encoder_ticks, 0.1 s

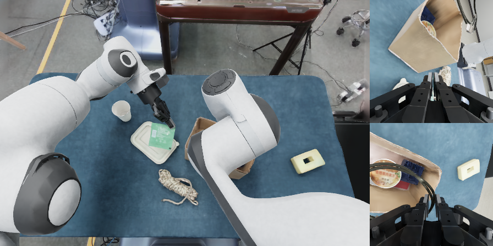R joints 8 -6 3 -134 -26 114 -21, 449 -249 236, -10 -44 -89, 3 -90 43, 11. L joints 0 43 -11 -82 -33 87 33, 546 6 159, -61 -55 -57, -71 5 70, 2. Camera 252 -42 870, 39 -1 -92, 2 -100 1
2141,1980,2084,529,1754,3341,1811,11,2050,2540,1923,1114,1670,3033,2420,2

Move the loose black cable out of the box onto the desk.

2140,1977,2083,527,1753,3341,1811,0,2059,2513,1917,1087,1656,3027,2409,0
